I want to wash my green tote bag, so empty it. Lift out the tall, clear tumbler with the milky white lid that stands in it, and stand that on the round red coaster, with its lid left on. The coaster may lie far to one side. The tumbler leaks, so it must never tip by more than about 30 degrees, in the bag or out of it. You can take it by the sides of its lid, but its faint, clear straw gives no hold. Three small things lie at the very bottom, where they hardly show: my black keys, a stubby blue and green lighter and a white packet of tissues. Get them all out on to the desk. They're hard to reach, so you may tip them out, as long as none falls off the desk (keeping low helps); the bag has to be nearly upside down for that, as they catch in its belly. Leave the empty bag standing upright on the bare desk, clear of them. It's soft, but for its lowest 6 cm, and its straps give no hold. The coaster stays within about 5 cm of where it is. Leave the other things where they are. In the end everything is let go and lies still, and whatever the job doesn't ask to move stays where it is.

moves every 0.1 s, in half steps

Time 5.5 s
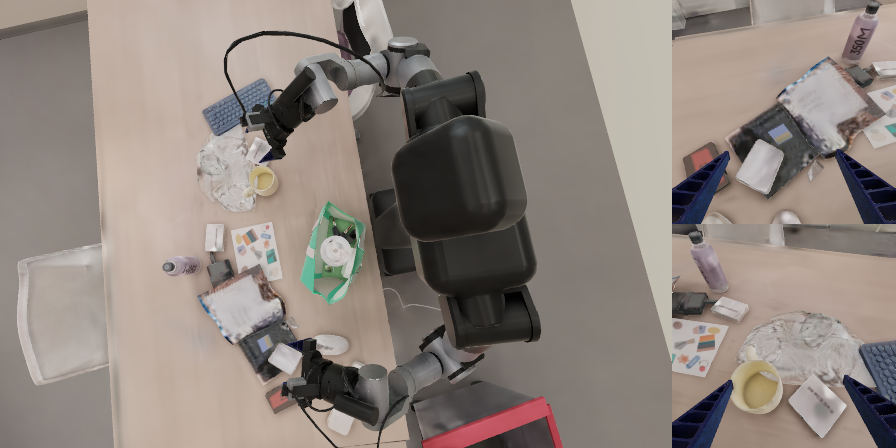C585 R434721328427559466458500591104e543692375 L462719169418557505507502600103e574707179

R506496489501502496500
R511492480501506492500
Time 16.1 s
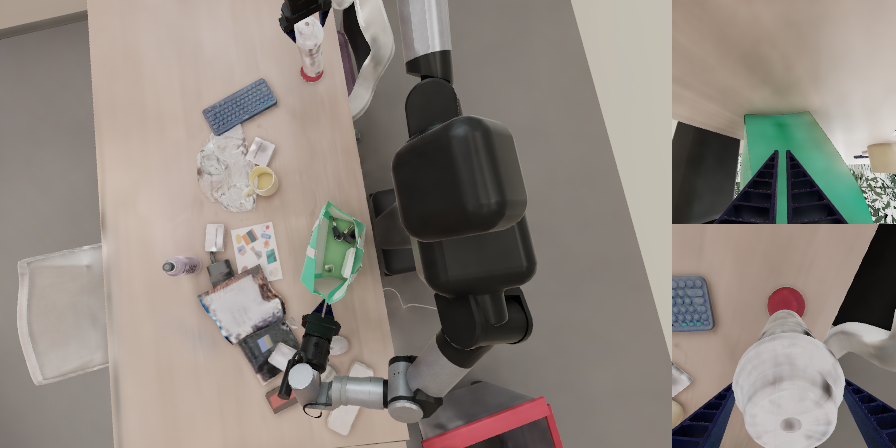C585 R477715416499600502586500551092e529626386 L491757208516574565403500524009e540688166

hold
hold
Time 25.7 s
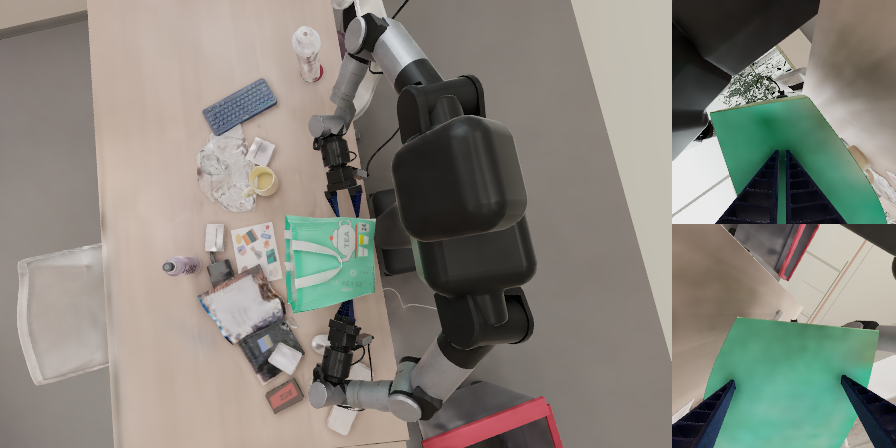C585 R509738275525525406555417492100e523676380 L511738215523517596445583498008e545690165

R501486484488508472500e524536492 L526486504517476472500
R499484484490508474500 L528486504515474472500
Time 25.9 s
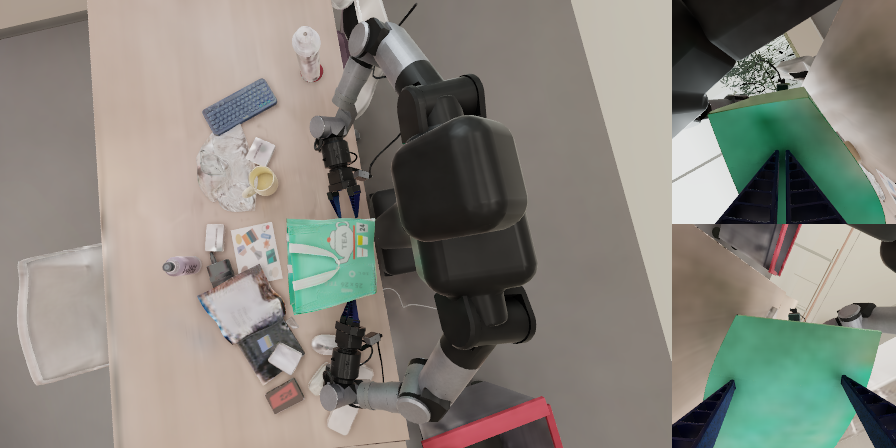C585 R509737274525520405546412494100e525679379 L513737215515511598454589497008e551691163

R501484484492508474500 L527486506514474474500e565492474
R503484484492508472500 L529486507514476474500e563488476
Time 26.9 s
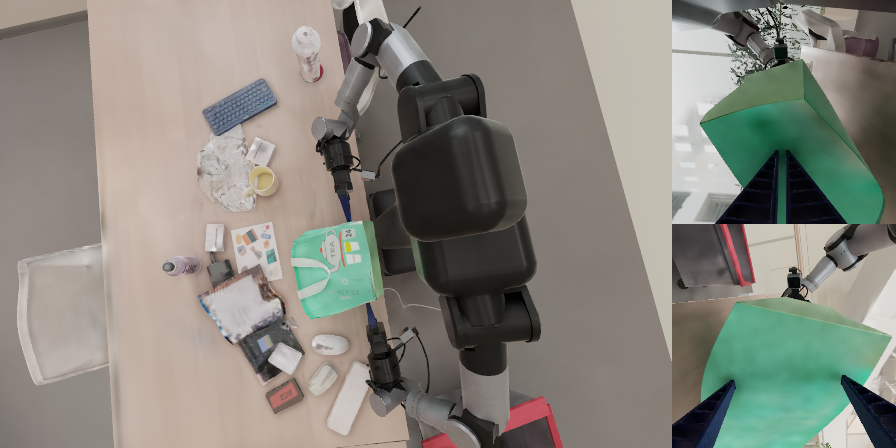C585 R510731271525510404491401488100e526680379 L523731213481499598509600502008e577680153

R504466488504496464500 L515466510514498464500e539484498
R508462487504494464500 L511464508514496466500
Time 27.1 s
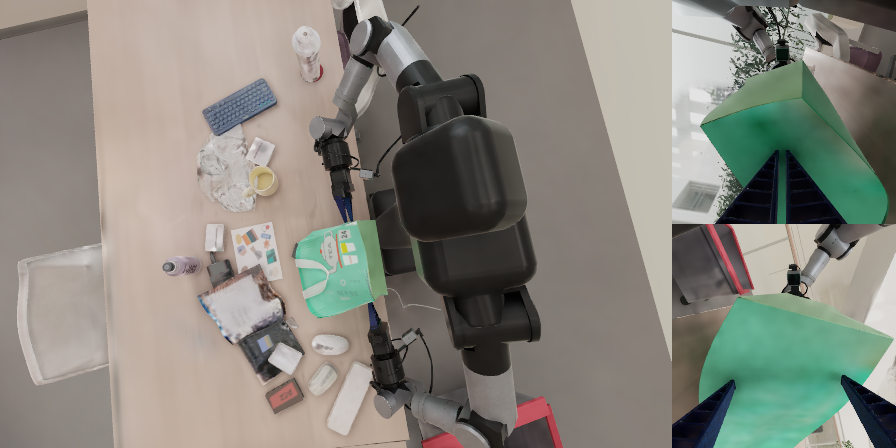C585 R510728271527509404475405484100e525678379 L524727213478498598526596508008e581677153

R510462487506494462500 L509464508512498463500
R508462489506494462500 L509466508512500461500
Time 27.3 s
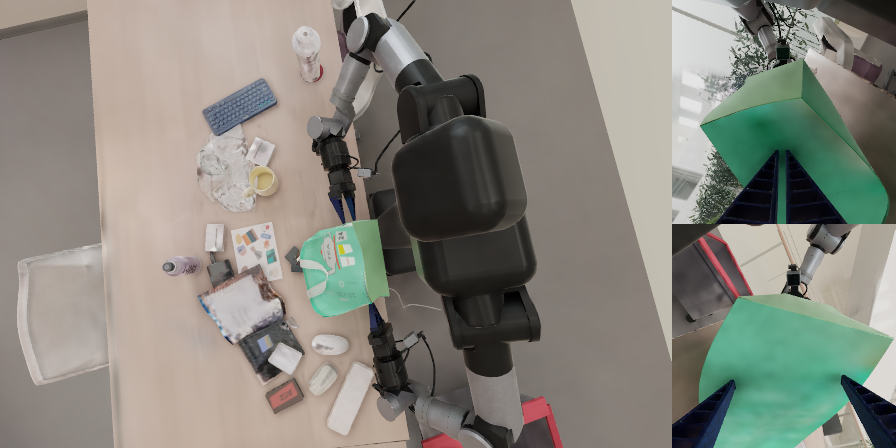C585 R510725270530508405462410481100e523676380 L525724213477498597539591511008e583674152

R504464488506496462500e496494501 L505468509514500464500e520486499
R502464490506498462500e500498502 L499470508512500463500e522492504
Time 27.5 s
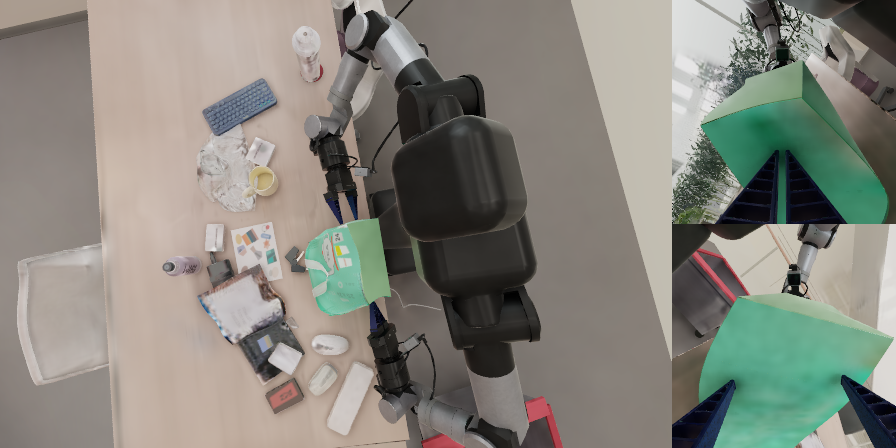C585 R509722270531507405449417477100e522674380 L525722213476497597552584515008e584671151

R492464489504500462500 L485468506512500465500
R484462487504498462500 L479468505512502463500
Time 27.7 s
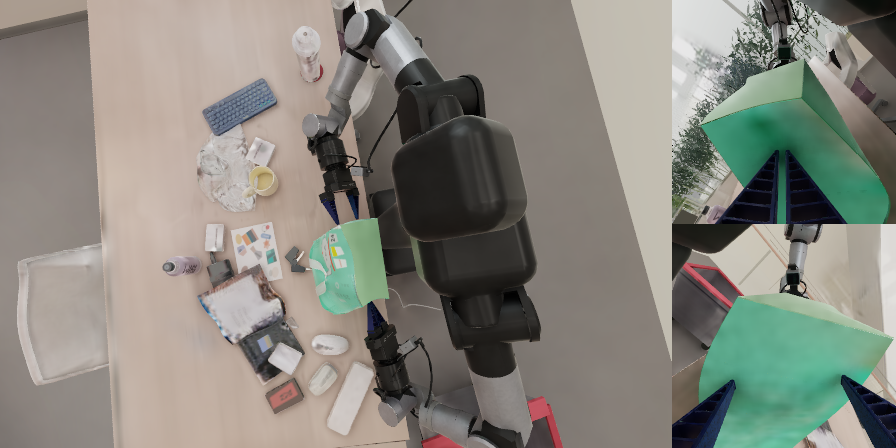C585 R508720270532505405438426475100e521673380 L523719212475497597563575519008e584670151

R478464486506498462500 L475472504512502463500
R476468486506498462500 L477474504512502463500e500504502
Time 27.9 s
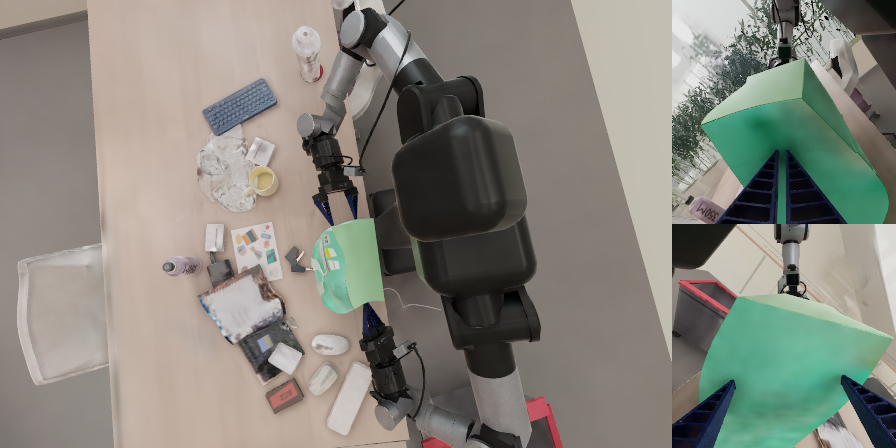C585 R505717269532504405428436473100e518672379 L520717212474497597573565521008e583668150

R476472488506498462500e488510488 L477476504512502463500e505510505
R476472488506498462500e492514489 L475476504512500465500
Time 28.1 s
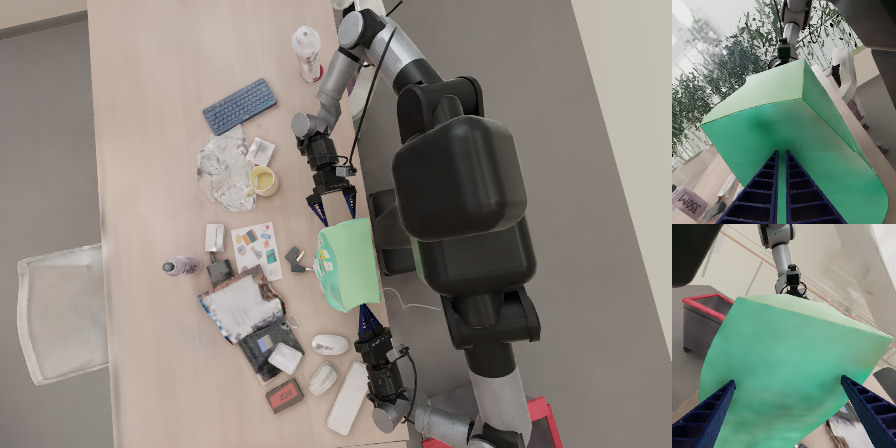C585 R503715269533503406420448470100e517672378 L517715211474497596582553524008e583669150

R476474488505500466500 L477478502511502467500
R480478487502498472500 L479482505510502473500
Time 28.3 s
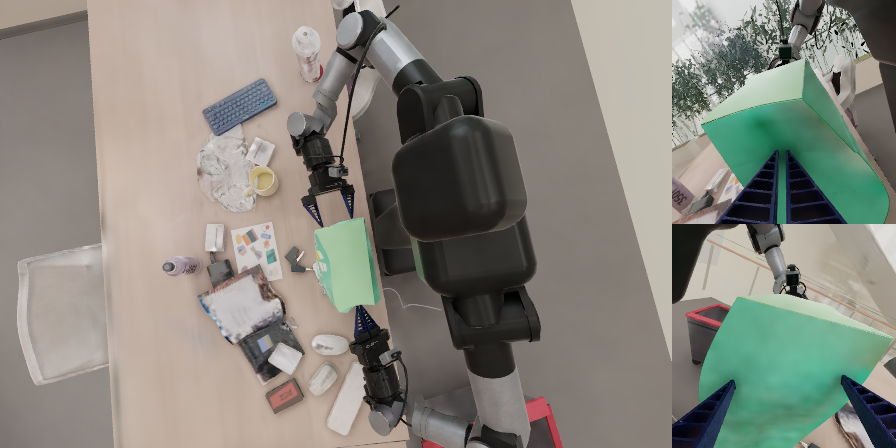C585 R500713268533502406414459469100e516673377 L514713211473497596587542526008e582668149

R484482487502498476500 L485486506507502479500e501516506
R492486489500498488500 L493492505504502488500e513524510
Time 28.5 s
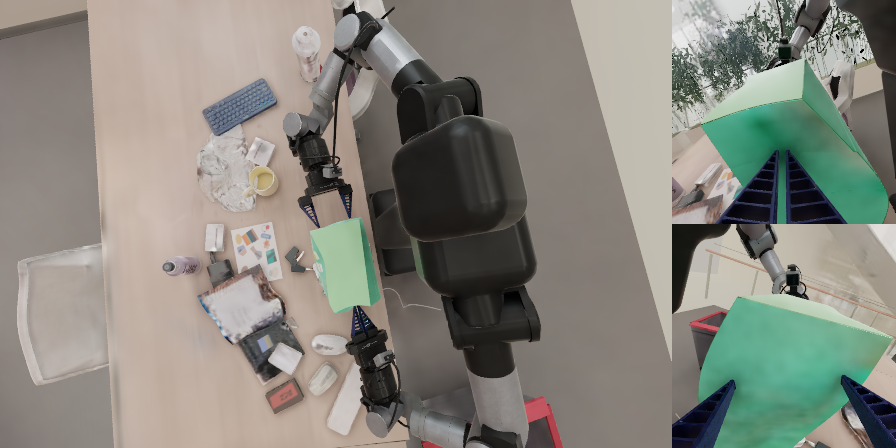C585 R498713268534501406412465468100e514673377 L513712211473498596590535526008e582669150

R494486489500500490500e507520493 L495490505505502493500
R494488489500500488500e507524493 L495490505506502489500
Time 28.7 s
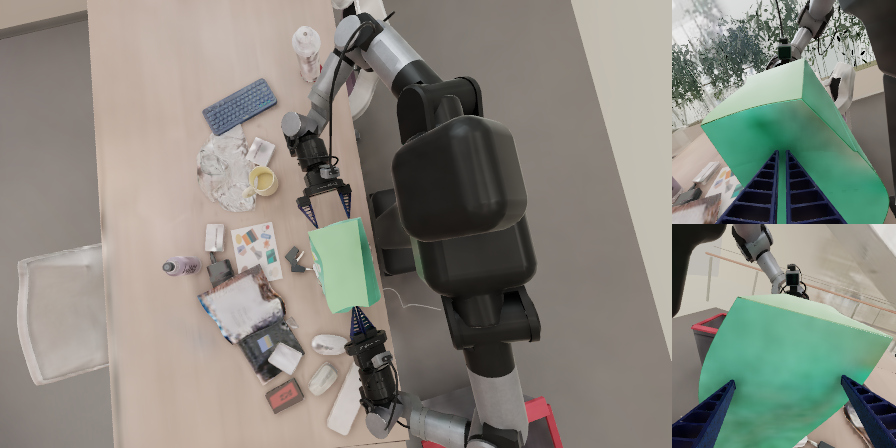C585 R497712268534501406410469468100e514674376 L512712210473498596591532527008e582670150

R492488489498500488500 L493490505506502489500
R492488489500500488500 L493492505506502489500e505520509
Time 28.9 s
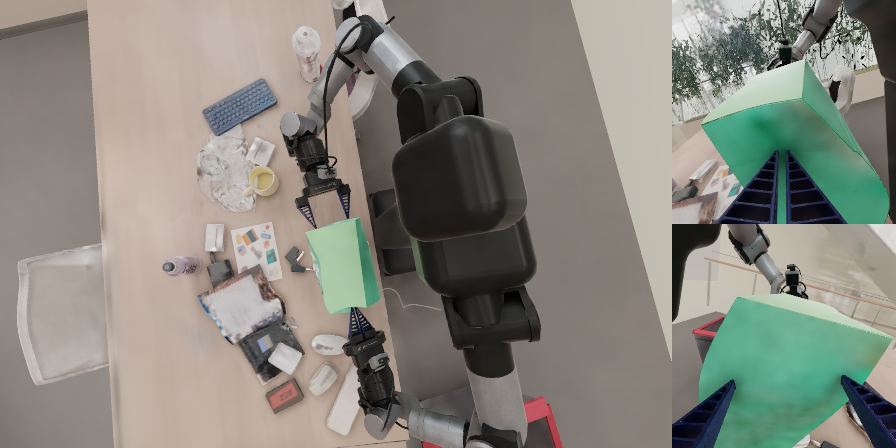C585 R496712268533500406409474468100e515675376 L511711210473498596592527527008e582670150

R492486489500500486500 L493494505506502489500e506524511
R491486491500498488500 L493492505506502491500
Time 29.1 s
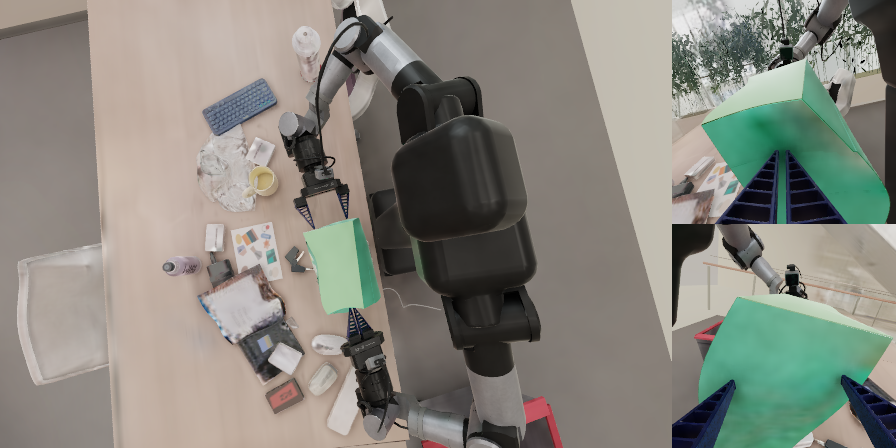C585 R496712267533500406408477468100e514675375 L510711210472497596593524528008e582672151

R495488491497498493500 L499494506503502494500
R500492490 L503496507
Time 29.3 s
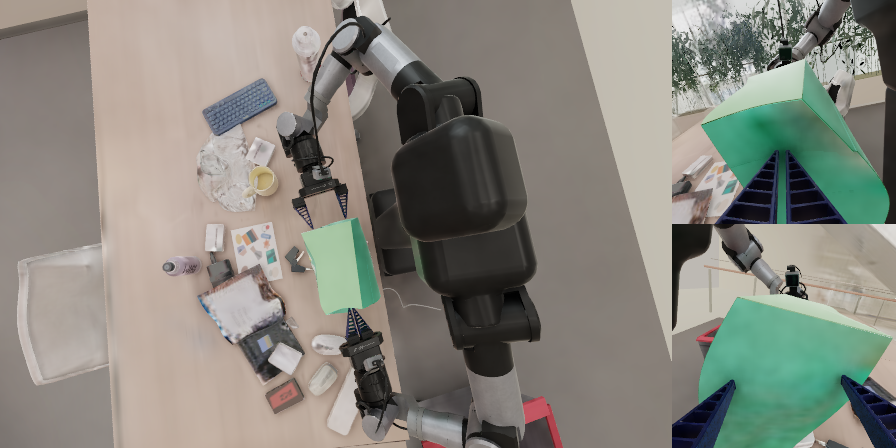C585 R495711267534499406408480467100e513675375 L509710210472497596594521528008e582672151

R504494490 L505498509
R504492490 L505496509
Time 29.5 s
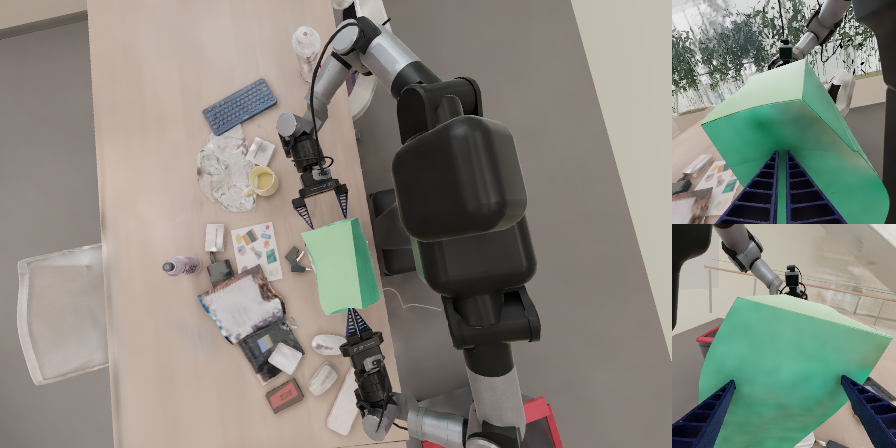C585 R495711267534499406408480467100e513675375 L509711210472498596594521528008e582672151

R504492490 L505496509
R504492490 L505496509
R504492490 L505496509
R504492490 L505496509
R504492490 L505496509
R504492490 L505496509
R504492490 L505496509
R504492490 L505496509
R504490490493500515500 L505496509499502516500
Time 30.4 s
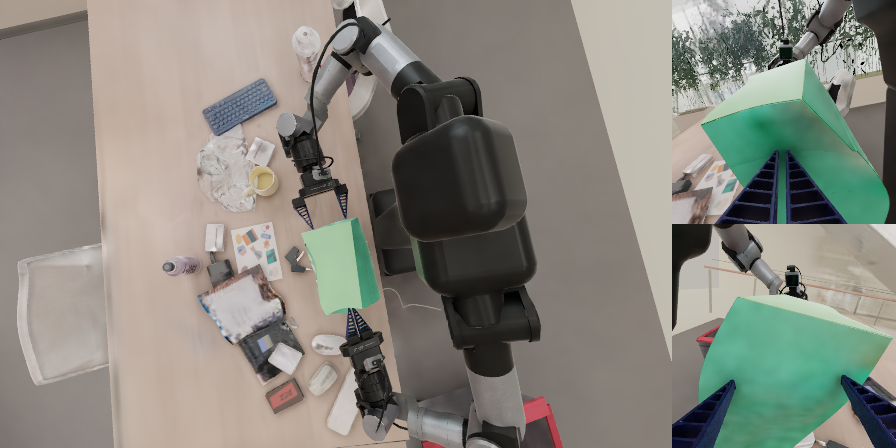C585 R495711267534500406408478467100e513675375 L509711210472498596593523528008e582672151

R504490490491500531500 L505494509495504532500
R504488490488498537500 L507494509494504538500
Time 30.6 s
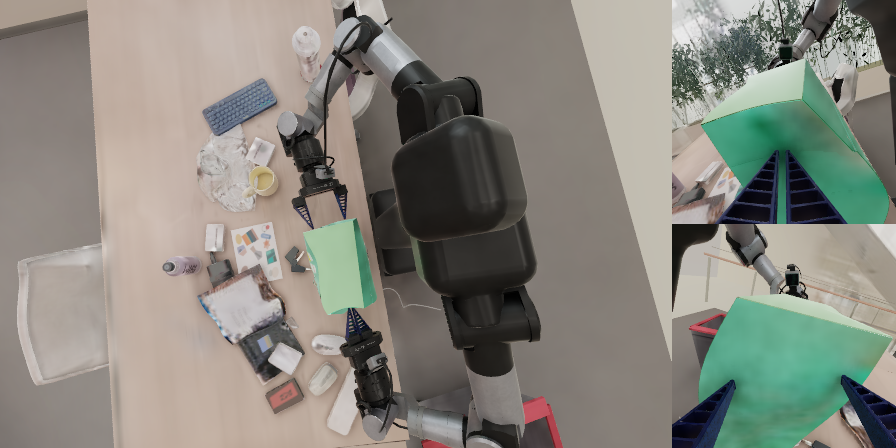C585 R494711267533501406411469468100e514675375 L509711210472497596591532527008e582673151

R504488490488498537500 L507494507494502539500e514532516
R508488491488498537500 L507496505494502538500e515532519
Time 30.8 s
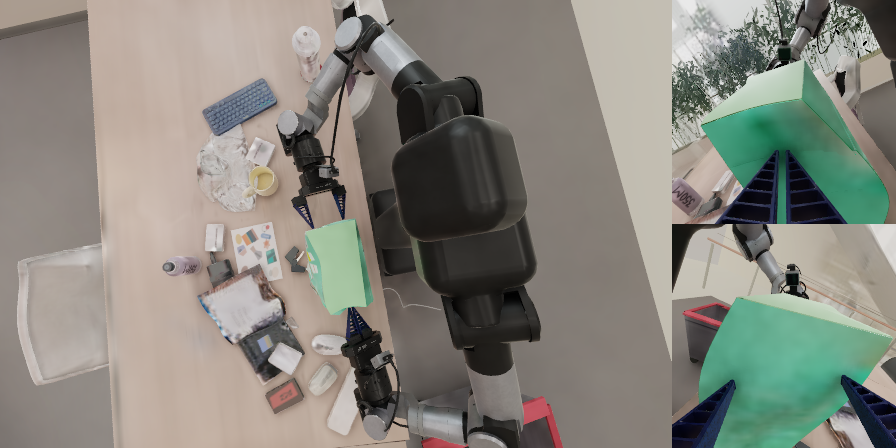C585 R494711267534503406418453469100e515675376 L509710210473496596584548525008e584676153

R507488493488500537500e520514503 L507494505494502538500
R507488493488498537500e522516504 L507496505492502537500
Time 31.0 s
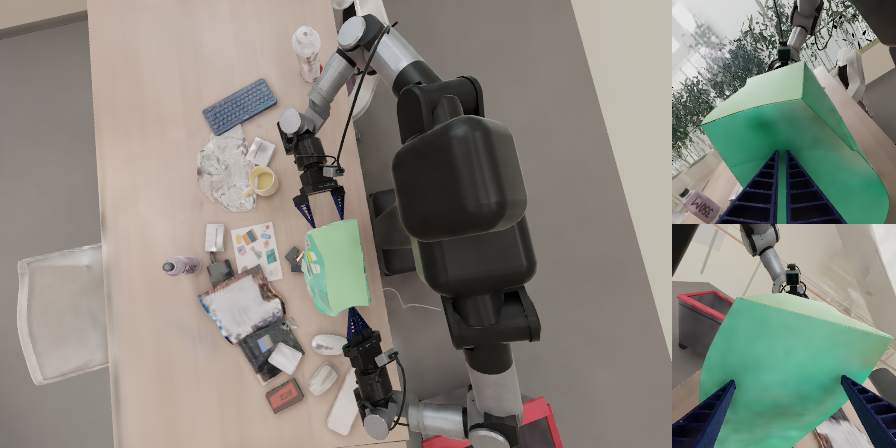C585 R494711267533504406423444470100e516675377 L510710210474496597578557524008e585678154

R508488491488498537500 L507496505492502537500
R509488491488498539500 L505496507492502539500
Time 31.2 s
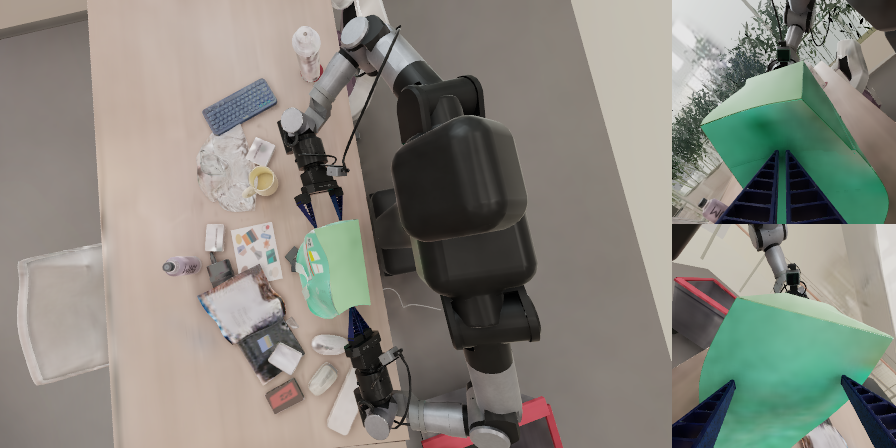C585 R494710267533506406434430473100e518677377 L510710210475496597567571520008e585680155

R511490492488498537500 L507498507494500538500
R515496492488498537500 L509504509494500538500
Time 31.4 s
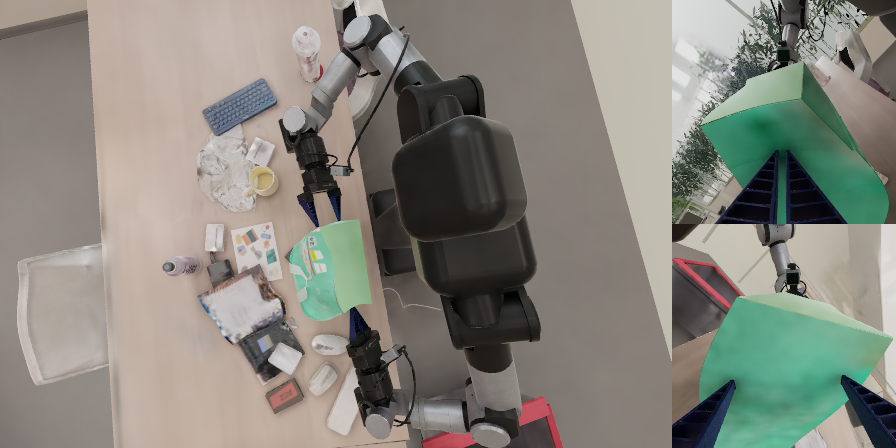C585 R495710267532508405445421475100e520677378 L511710210475495597557580518008e586682157

R517504495488498537500 L511512510492502537500
R519510497488498537500 L513518510492502537500
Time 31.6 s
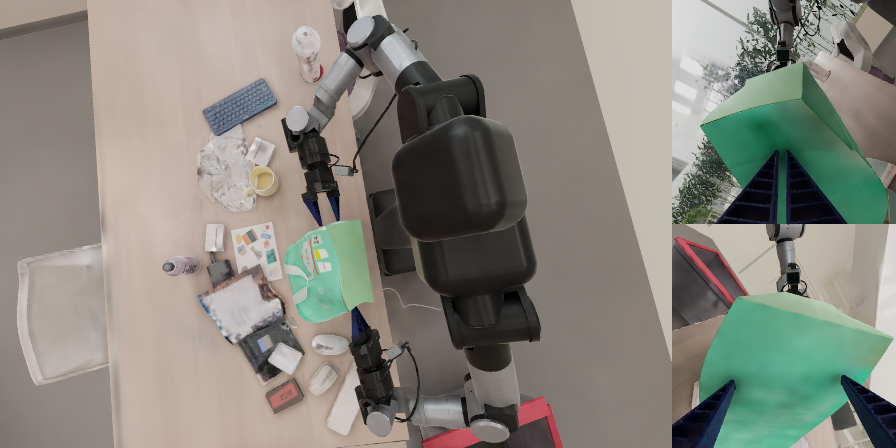C585 R496712268531509405456413477100e522678378 L512712211476496597545588515008e586685158

R518514499488498537500 L511522510494502539500
R514518500488496537500 L506526511494500538500
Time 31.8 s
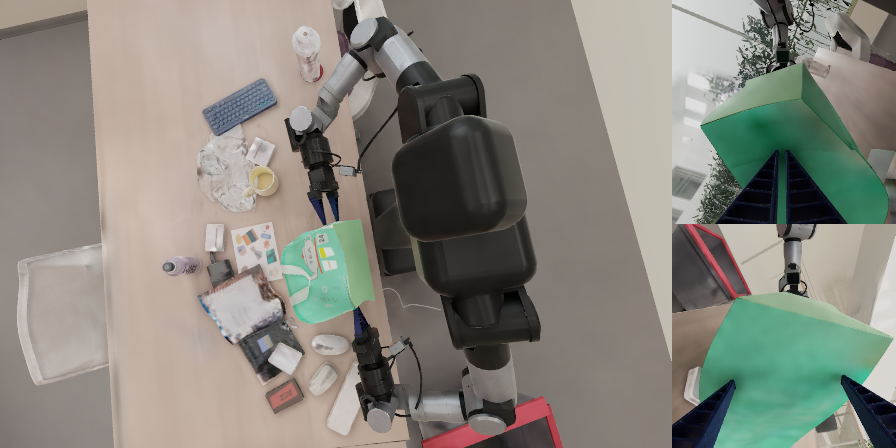C585 R497714269530510405469407480100e525680378 L513715211477495597532594512008e586688161

R512520500488496537500 L502526512494500538500
R507524505488498537500 L499528518494502538500
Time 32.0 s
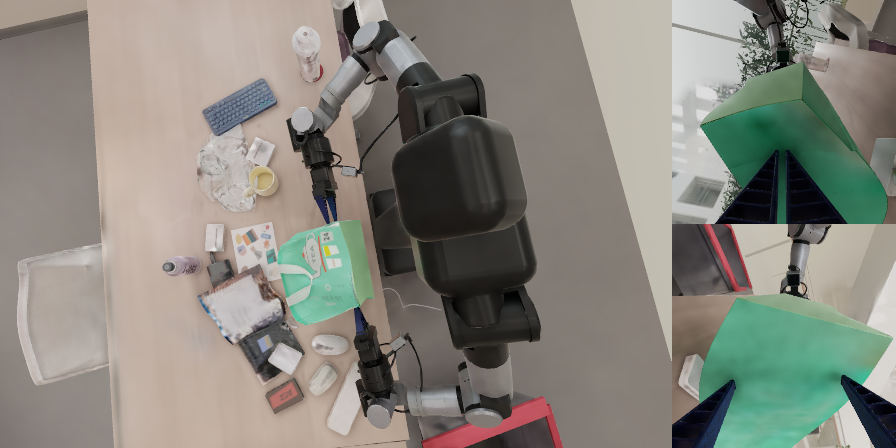C585 R497717269529511405483403483100e527682378 L513718212478495597519598509008e585691163

R506526511490500537500 L498530522494502538500
R505528519490500535500 L497534530494500538500
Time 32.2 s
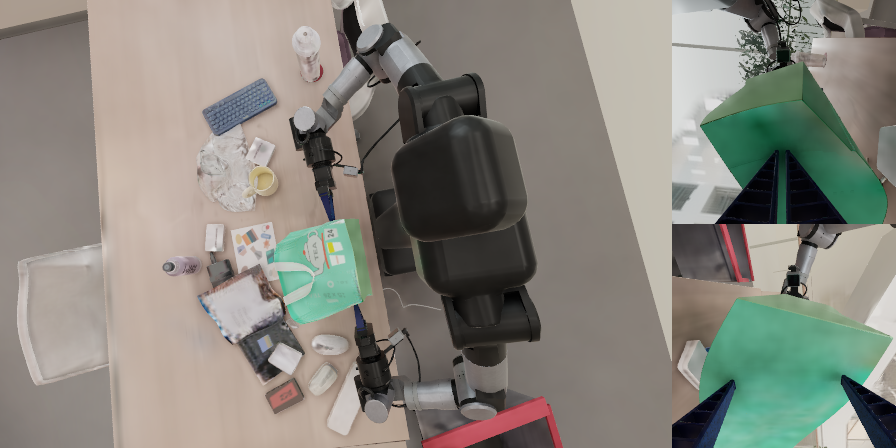C585 R497720271527512405497401486100e529684377 L512721214478495598505600506008e584694165

R502532525490498535500 L496536536494502538500
R500532526490500537500 L494534539494502538500e478526521
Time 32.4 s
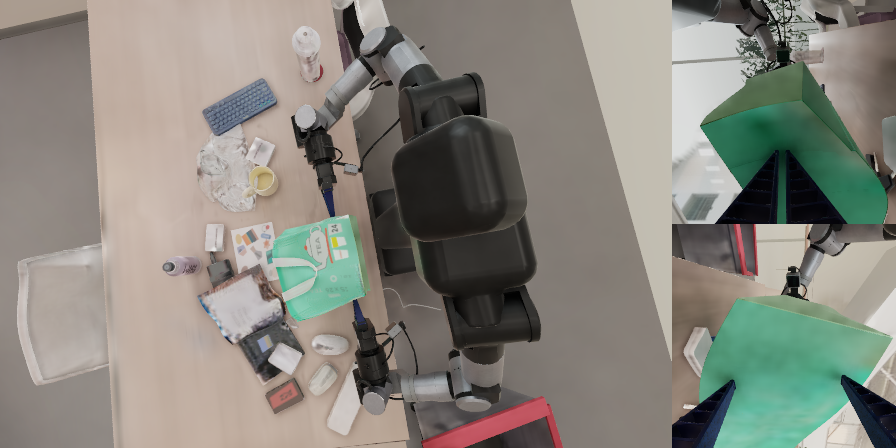C585 R497723275526513404510401489100e531686377 L512725217479495598491600503008e582697168

R499530528490500537500 L493532543494502538500e479522519
R499524530490500535500 L495526546494504536500
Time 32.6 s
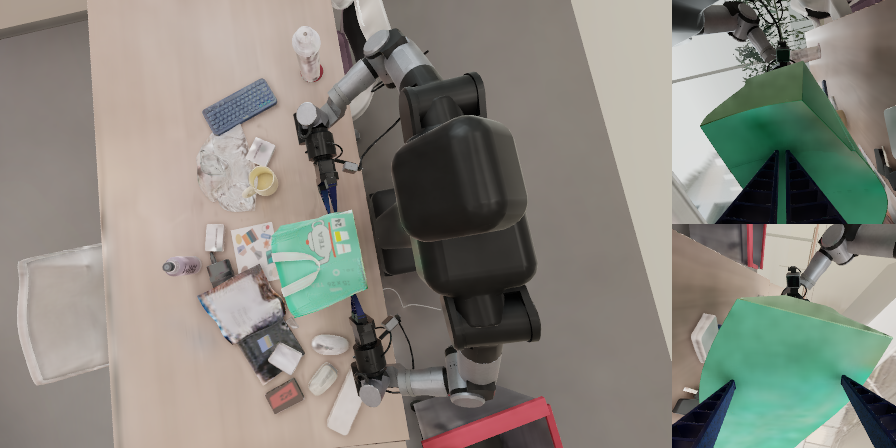C585 R496726278524514404524403492100e534688376 L511729221480496598477597500008e580699169

R498518528492498535500 L493520545494504536500
R499512528494494536500 L493514543494508538500
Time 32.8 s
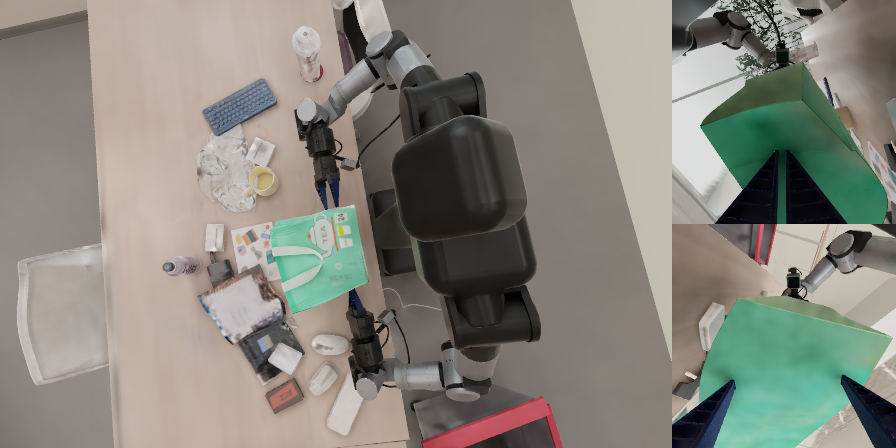C585 R496728282523515404537407495100e535689376 L510731224482496598464593497008e578701171

R499510528494492536500 L495510544492512535500
R499506530497488532500 L493508543489514533500
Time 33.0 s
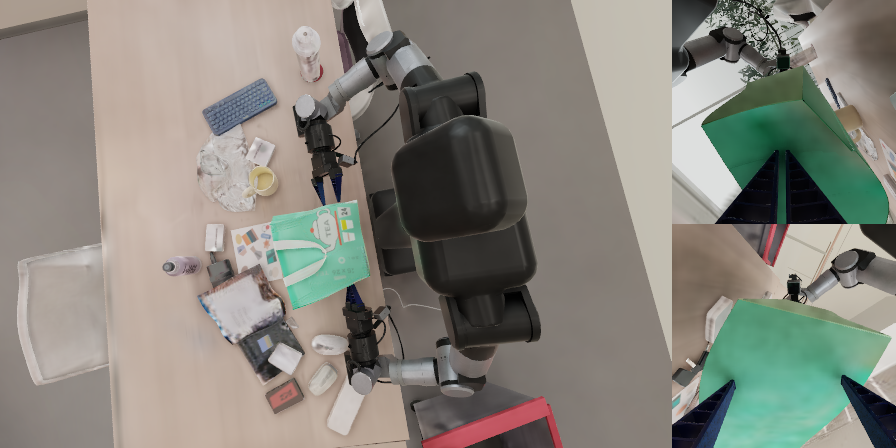C585 R496729285524516404546411497100e535689376 L510732227485498599455589495008e576702173

R499504530501486531500 L493506543487516532500
R495502530503484533500 L493504545487518532500e468498495
